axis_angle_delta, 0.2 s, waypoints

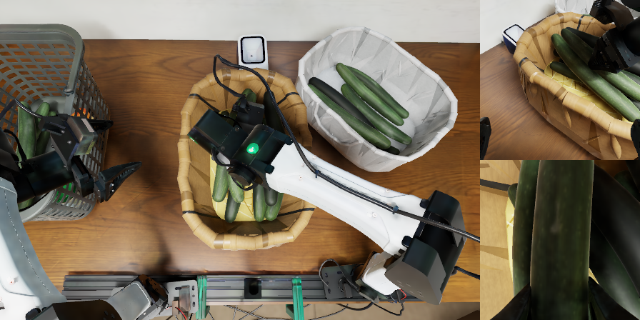R 322 30 178, 53 -1 -84, -26 -95 -16, 32. L 280 247 306, 49 -77 -41, -84 -54 0, 96. Camera 67 56 789, 33 -4 -94, -9 -100 2

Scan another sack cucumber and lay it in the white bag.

right position: 0.1 -0.2 3.9; rotation: 0.21 0.97 0.13 2.8; gripper: 0.0
left position: 0.0 0.0 0.0; rotation: -0.26 -0.34 0.90 0.1
